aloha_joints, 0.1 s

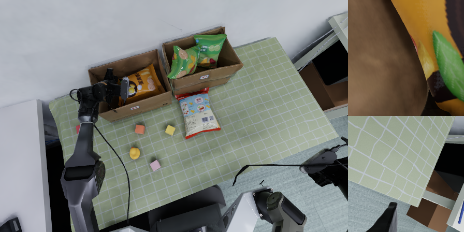R joints -59 38 -35 15 49 -106, 139 -456 254, 49 -50 -71, 45 -56 70, 99. L joints -8 153 -140 -11 45 112, 638 171 65, 55 -20 -81, -72 37 -58, 38. Camera 236 3 763, 25 -7 -97, -26 -97 0
[-0.141, 2.675, -2.436, -0.186, 0.777, 1.950, 0.37, -1.027, 0.663, -0.606, 0.260, 0.851, -1.853, 0.99]

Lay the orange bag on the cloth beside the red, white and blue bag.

[-0.143, 2.540, -2.364, -0.182, 0.788, 1.943, 0.32, -1.027, 0.663, -0.606, 0.260, 0.851, -1.853, 1.00]
